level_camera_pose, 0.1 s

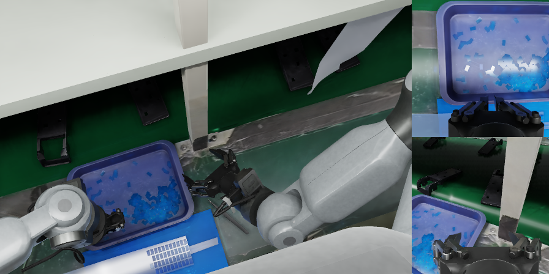R -20 979 254, -54 66 52, 72 5 69, 89. L -205 1015 107, 11 99 4, 94 -12 30, 13. Camera 1092, 0 95 31, 100 0 0
R495745313446566552572505569089 L449754277511599504594488530013

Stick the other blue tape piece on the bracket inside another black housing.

R509744317453566558579502562089 L459753266505600502595495529014
